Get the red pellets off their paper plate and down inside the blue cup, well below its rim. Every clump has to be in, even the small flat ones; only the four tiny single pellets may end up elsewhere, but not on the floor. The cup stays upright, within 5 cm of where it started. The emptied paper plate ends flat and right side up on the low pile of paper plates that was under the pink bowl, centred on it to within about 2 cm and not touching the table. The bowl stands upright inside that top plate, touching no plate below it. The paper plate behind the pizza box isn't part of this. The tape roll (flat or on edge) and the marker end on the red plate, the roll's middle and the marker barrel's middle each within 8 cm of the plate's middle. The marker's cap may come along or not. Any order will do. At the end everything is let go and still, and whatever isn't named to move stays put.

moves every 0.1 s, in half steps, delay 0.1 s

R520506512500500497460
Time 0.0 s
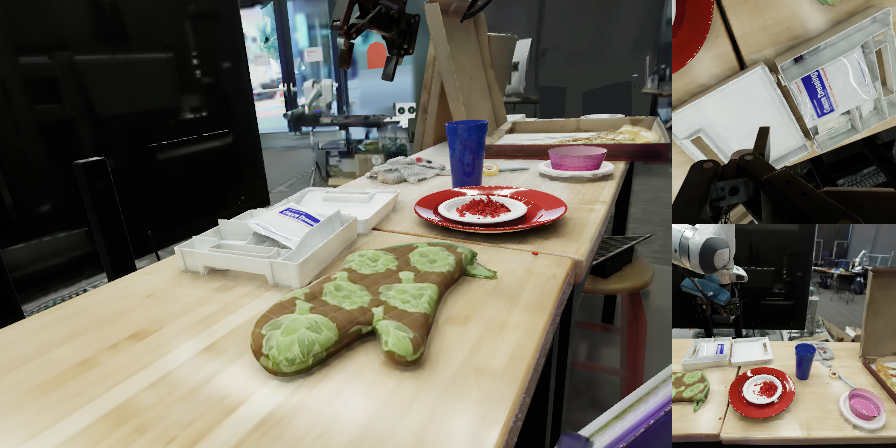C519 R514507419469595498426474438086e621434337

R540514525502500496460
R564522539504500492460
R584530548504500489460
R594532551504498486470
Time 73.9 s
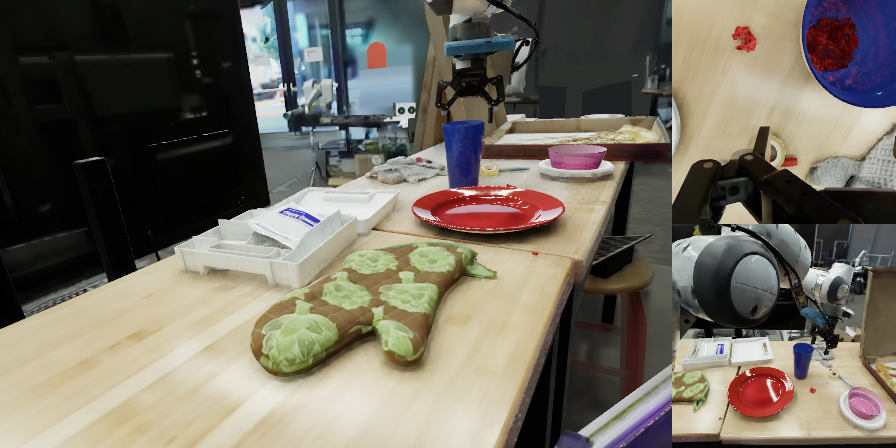C519 R578541500498599486402500517088e604454393

R506496501
R504494499
R503496498
R502498496
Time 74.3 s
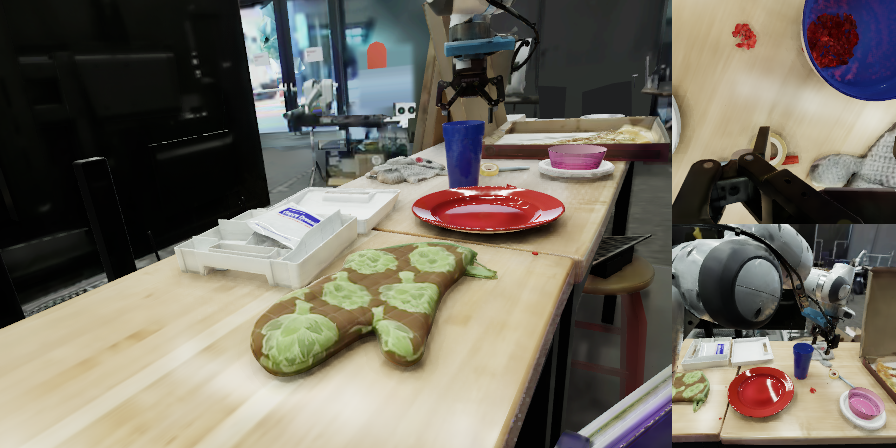C519 R578540501497599486402500518088e604454393

R501500494
R501500494
R502500496
R502500496
R502500496
R502500496
R502500496
R502500496
R502500496
R502500496
R502500496
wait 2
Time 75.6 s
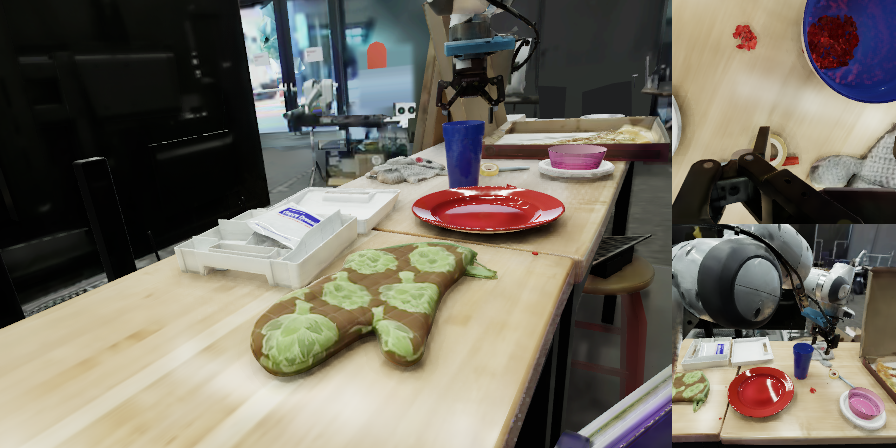C519 R578540500497599486402500518088e604454393

hold
hold
hold
hold
R521500511503496500464
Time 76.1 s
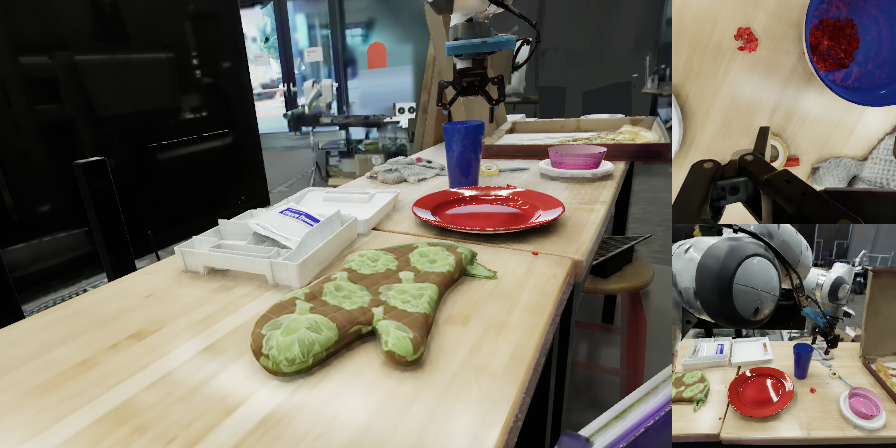C519 R578540500497599486402500518088e605454393

R542500521503490500464
R571500523507482502467
R591502525511474504477
R580502518511478504486
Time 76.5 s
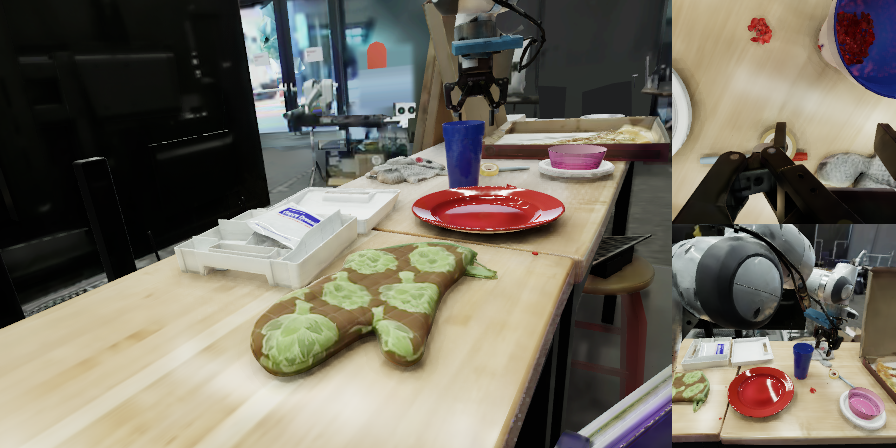C519 R585540502498599488401500510057e606453392

R573508499511470504495
R565510482514464504500
R557516465517456505500
R551518452518454506500
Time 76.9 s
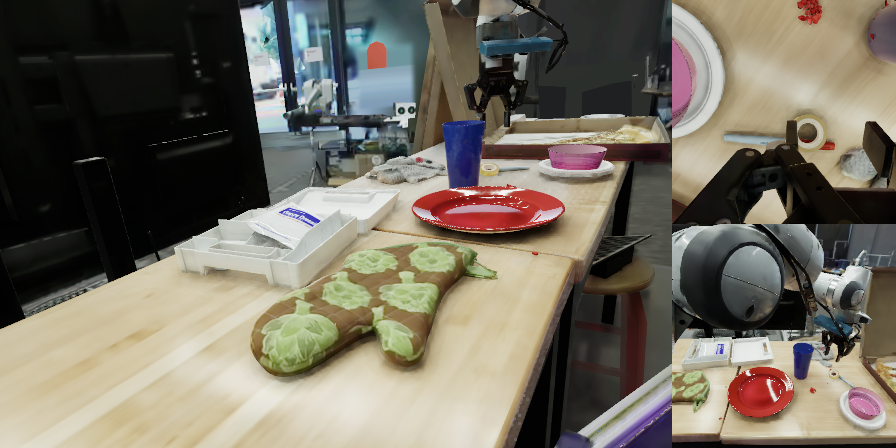C519 R595542502498600493400498493052e610450389

R545520441518452506500
R538520435518452506500
R527526431519452505500
R518530430521452507500
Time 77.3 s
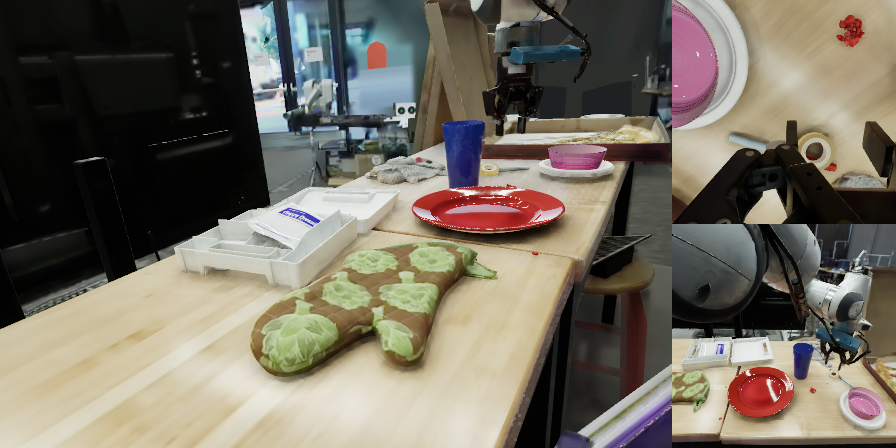C519 R601546494497600500405497469052e613444380

R503534429519454508500
R494536434518458506500
R490524452513470507500
R486518463512476509500
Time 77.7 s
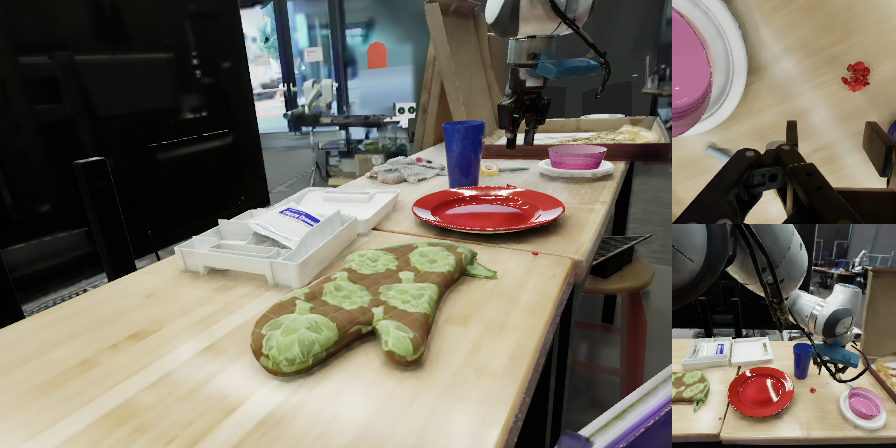C519 R601552484495600506414499448052e615440371

R486514473512482509500
R485512478510484510500
R486510483509486508500
R489508489508490507500
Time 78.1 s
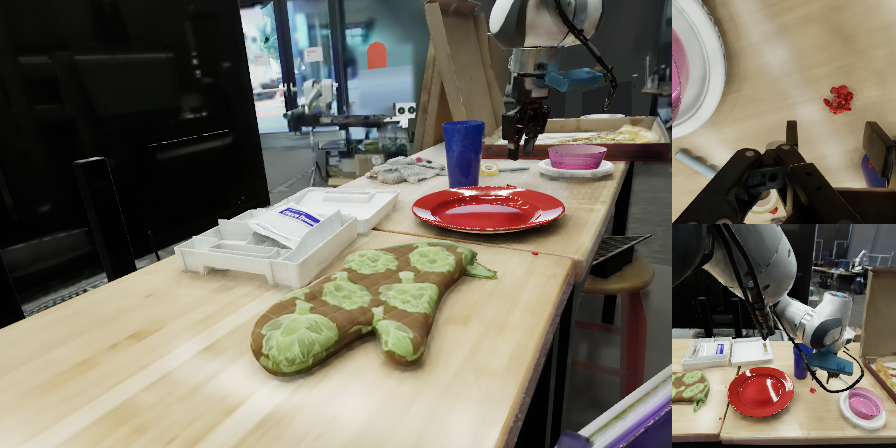C519 R599556479493599509420500439052e615438367

R489504493508492507500
R490502497506492508500
R490502497506494508500
R492500499506494508500
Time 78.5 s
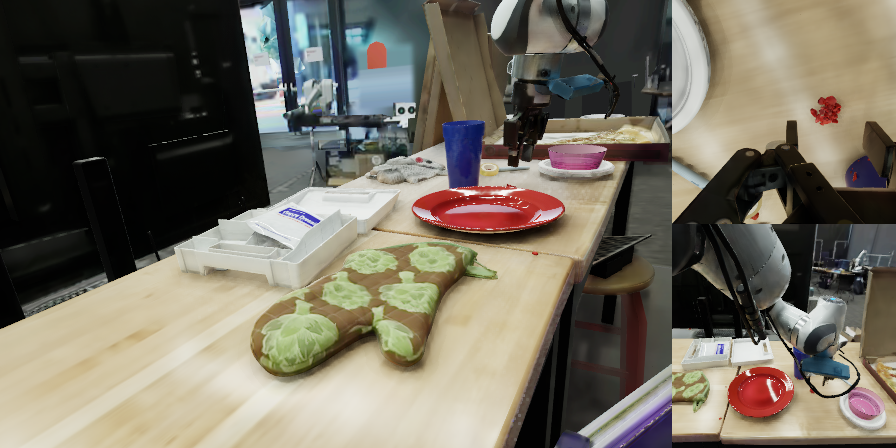C519 R598558476492599510424500435052e615438366

R493498501506496508500
R494496505505498506500
R496492511505500506500
R497490512505502506500
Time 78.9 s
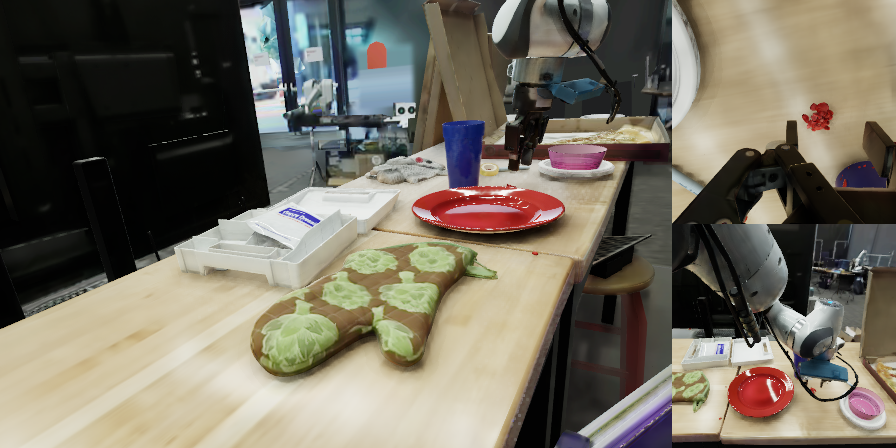C519 R597559475491599511426501433052e615438365

R497490515505502506500
R497490515505502506500
R500492513502502506500
R502494509
